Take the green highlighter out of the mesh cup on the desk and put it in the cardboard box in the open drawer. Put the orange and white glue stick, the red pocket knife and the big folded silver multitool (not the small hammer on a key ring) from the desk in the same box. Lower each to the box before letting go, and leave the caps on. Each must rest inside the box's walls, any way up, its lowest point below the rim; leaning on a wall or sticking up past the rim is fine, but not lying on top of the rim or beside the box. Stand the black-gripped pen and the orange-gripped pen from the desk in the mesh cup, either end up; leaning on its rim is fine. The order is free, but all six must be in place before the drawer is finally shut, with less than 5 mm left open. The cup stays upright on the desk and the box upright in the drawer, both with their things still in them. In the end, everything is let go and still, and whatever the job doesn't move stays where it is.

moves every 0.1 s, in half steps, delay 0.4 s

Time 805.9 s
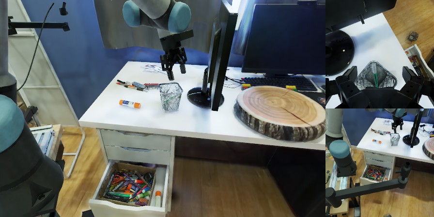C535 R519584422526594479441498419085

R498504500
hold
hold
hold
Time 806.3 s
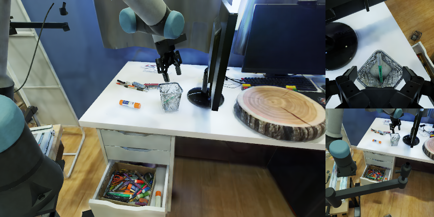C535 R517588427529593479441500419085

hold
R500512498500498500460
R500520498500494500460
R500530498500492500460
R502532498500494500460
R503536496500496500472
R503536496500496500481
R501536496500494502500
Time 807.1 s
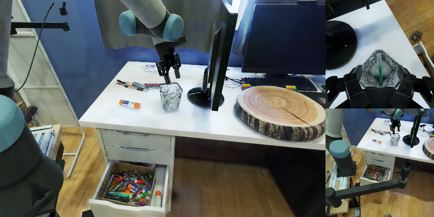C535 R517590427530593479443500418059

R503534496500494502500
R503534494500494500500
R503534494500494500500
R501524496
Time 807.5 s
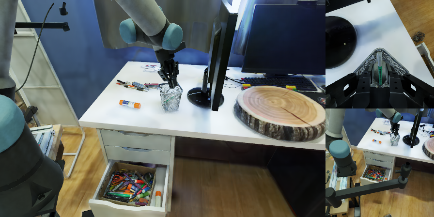C535 R517596427530593480445500416024

R502522498
R503522496
R503526496
R501522496
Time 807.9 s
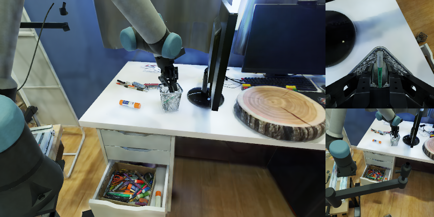C535 R517602426531593481448500414024

R500518498
R500514498
R500510498
R501508496
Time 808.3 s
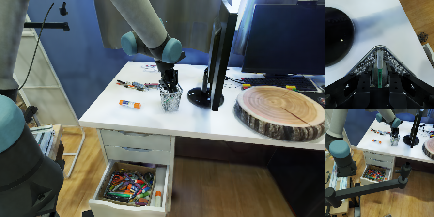C535 R518606426531593481449500414024

R501506496
R501504496
hold
hold
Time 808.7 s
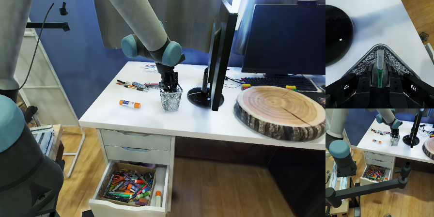C535 R518608426531593481449500414024

R500500500500500500494
R500498500500500500494
R500498500500500500492
hold
R500498500500500500491
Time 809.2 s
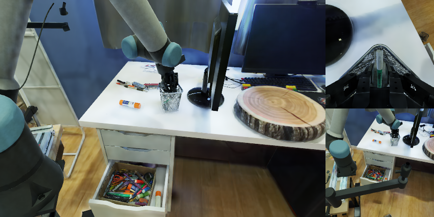C535 R518608426531593481449500414023

R500498500500500500493
R500496500500500500486
R500496500500500500487
R500496500500500500487
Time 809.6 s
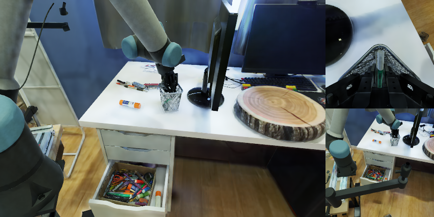C535 R518608426531593481449500414015

R502496500500500500487
R502488500
R502478500
R502468500
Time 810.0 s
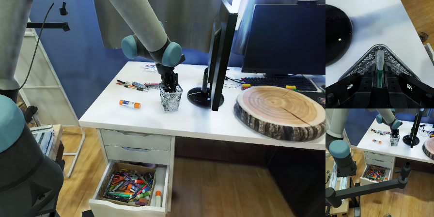C535 R518608426530593481449499414013

R502466500
R504464501
R504464501
R504464501
R504464501
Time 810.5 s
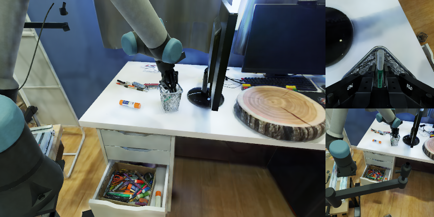C535 R518605425530593481449499414013

R504464501
R504464501
R502474500
R502474500
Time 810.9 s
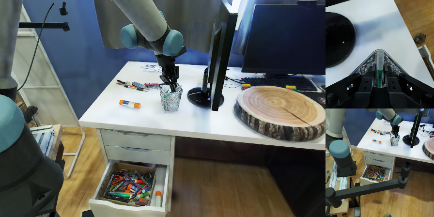C535 R518599425530593481449499414013

R502472500
R504464501
R504464501
R504464501
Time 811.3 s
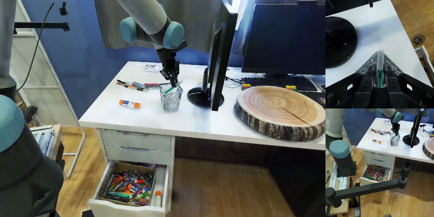C535 R518594425530593481449499414013

R504464501
R504464501
R504464501
R502474500
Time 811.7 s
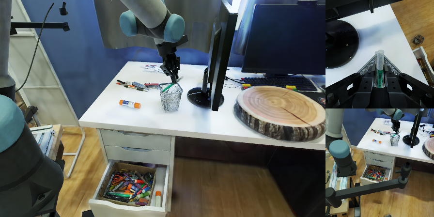C535 R519588425530593481449499414013

R502474500
R502472498
R504464499
R504472501
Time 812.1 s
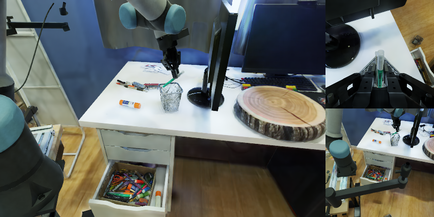C535 R519582425530593481449499414013

R502484502
R502494502
hold
hold
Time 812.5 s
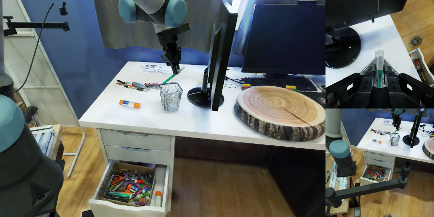C535 R519578424530593481449499414013

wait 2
R501498476500500502490
R505494416497500510490
R503494333493500521490
R486496264494500531490
R450508231497498536490
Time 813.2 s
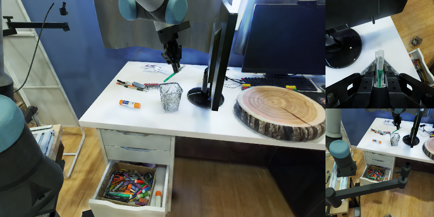C535 R519576424530593481449499414013

R413520234501498538490
R383534264507498537490
R374542313510500534490
R385542369513500526490
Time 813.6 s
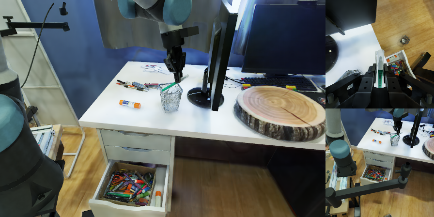C535 R518576394517596478450490414013

R421532425508500515490
R464516469505500507490
R491506493
hold
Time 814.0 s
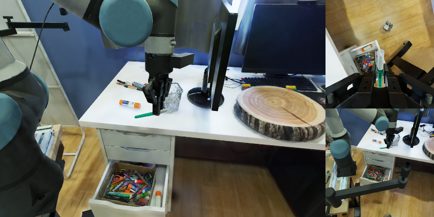C535 R499581354496598482454482413013

hold
hold
R502506500
R507516505500498502490
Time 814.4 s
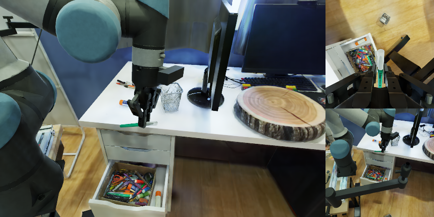C535 R492584347491599485454483413013

R517530510501496504490
R528546518503494505490
R535562525505494505490
R540578530507494507490
R542594534507492509490
R540612536509492509490
R533628539509490509490
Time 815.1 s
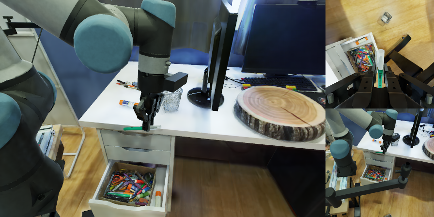C535 R495590349489598486457483411013

R523642537511490510490
R513654538511490512490
R497664536511490512490
R481672534511490512490
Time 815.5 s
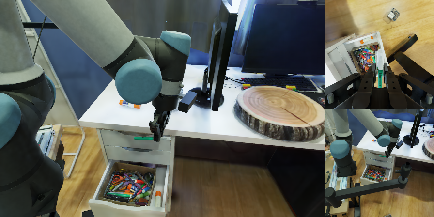C535 R502608355485598490462485409013

R466674530511488512490
R450672524511490512490
R435666519511490512490
R421656516511492510490
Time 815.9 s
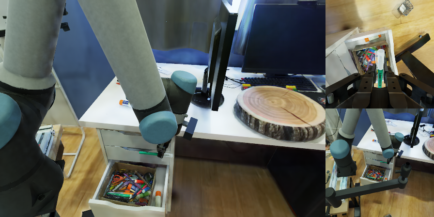C535 R503635362478597496468489406013

R412646510509490509490
R406634505509492509490
R405618501507492509490
R405600499507494507490
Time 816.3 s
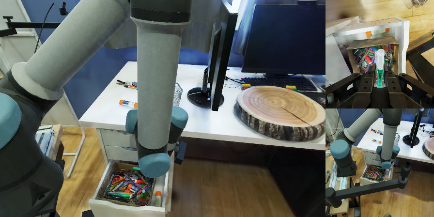C535 R494666366472596501475493403013

R415580499507494505490
R428564496505496505490
R446546497503496505490
R464528497
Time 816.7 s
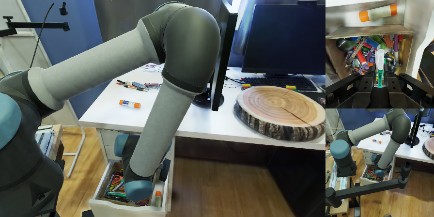C535 R478689367466594504480497402013

R484512500
R496504501
hold
hold
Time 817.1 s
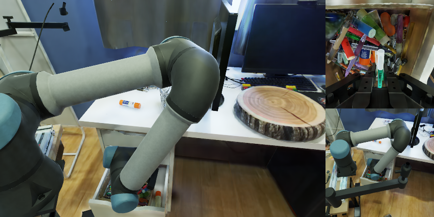C535 R466700366463593506482499402013

hold
R498508500
R498514500
R498520500
R500520500
R500520500
R500518500
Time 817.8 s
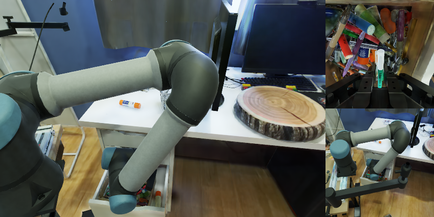C535 R465701366463593506483499401013

R500514500
R500510500
R500506500500500500514
R500504498500500500514
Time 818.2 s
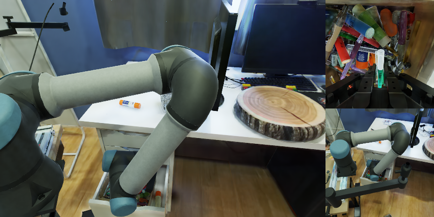C535 R465704366463593506483499401013

R500502498500500500514
R498502498500500500505
hold
hold
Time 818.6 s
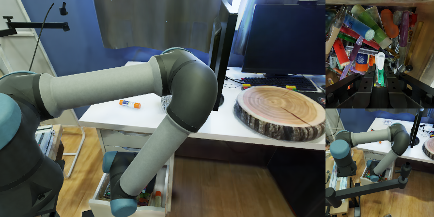C535 R465706366463593506483500401017

hold
hold
hold
hold
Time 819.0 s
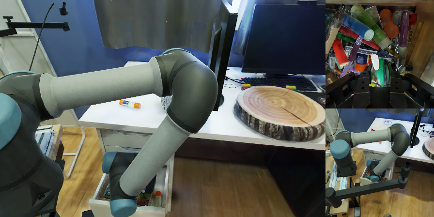C535 R464706366463593506483500401027

hold
R500492500
R500482500
R502472500
R502468500
R502466500
R502476500
R502488500
R502496502
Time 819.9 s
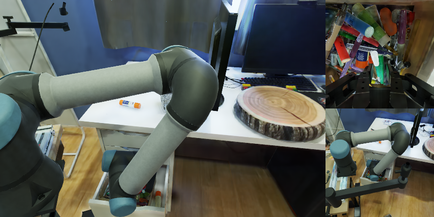C535 R464703366463593506483500401027

hold
hold
hold
hold
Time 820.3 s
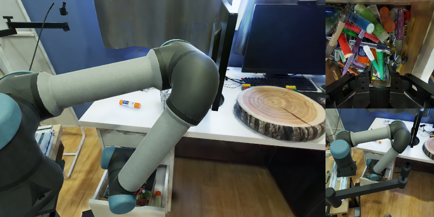C535 R464700366463593506483500401027

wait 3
R504496501
R516488502
R534474505502500498500
R554458507
R570440507503498496500
R584424507503496496500
R590408506503496494500
R594392505505496495500
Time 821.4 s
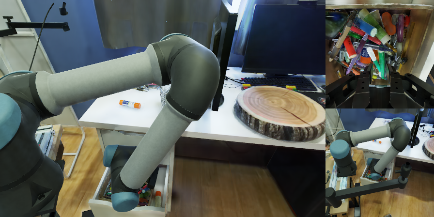C535 R468697366463593507483500401027

R593376500505496493500
R592362494505494493500
R584350489503494492500
R573340486503494492500
